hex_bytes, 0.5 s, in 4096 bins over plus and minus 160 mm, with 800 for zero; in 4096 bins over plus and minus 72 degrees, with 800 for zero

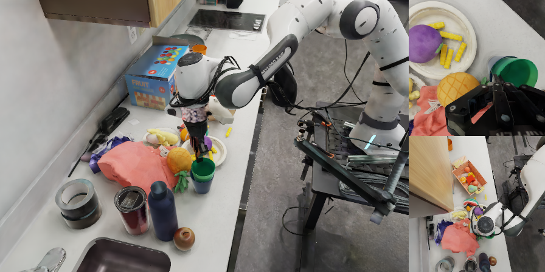R -23 733 674, 5 99 -11, 35 -13 -93, 3. Camera 850, -1 68 73, 100 1 0

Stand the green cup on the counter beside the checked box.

7FC81A703800800800FFF
